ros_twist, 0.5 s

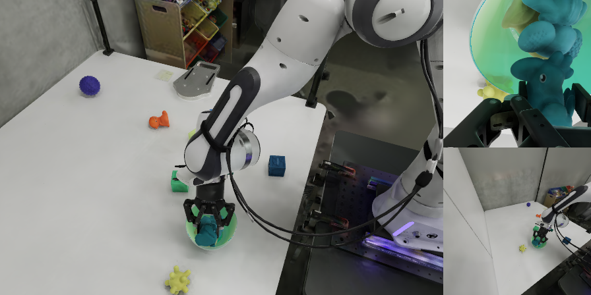R 480 219 97, -15 51 -85, -97 -25 1, 50. Camera 312 545 889, 24 -61 -76, -93 -36 0

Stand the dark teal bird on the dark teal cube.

twist: {linear: {x: -0.027, y: -0.087, z: 0.058}, angular: {x: -0.52, y: 0.15, z: -0.18}}
gripper: {position: 0.010}
